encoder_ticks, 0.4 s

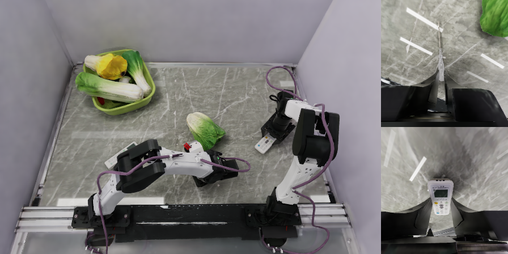R joints -11 108 65 -40 6 36, 323 -358 18, 11 -12 -99, -72 -70 0, 49. L joints -75 123 85 -59 -29 -105, 149 -43 17, 44 23 -87, 47 -88 0, 14. Camera -191 19 969, 51 -3 -86, -1 -100 3
1928,3278,2787,1592,2111,2460,49,1191,3447,3013,1372,1722,857,14

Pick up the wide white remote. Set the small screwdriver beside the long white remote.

1935,3245,2808,1546,2109,2461,38,1197,3417,3022,1326,1722,862,1
